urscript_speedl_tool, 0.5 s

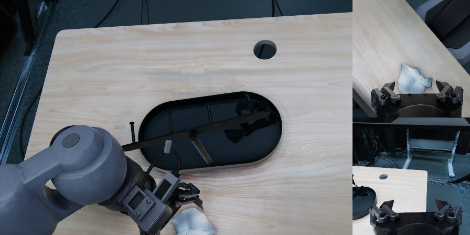R 215 504 109, -4 57 82, 100 1 4, 90. L -147 678 52, 22 95 -20, -66 0 -75, 87. Camera 706, -22 90 37, 97 24 0

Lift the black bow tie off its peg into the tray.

speedl(in_tool([0.000, 0.000, 0.000, 0.00, 0.00, 0.00]), a=5) # right
rq_move(0) # right
speedl(in_tool([0.076, -0.123, -0.187, 0.05, -0.04, 0.43]), a=5) # left
rq_move(23) # left
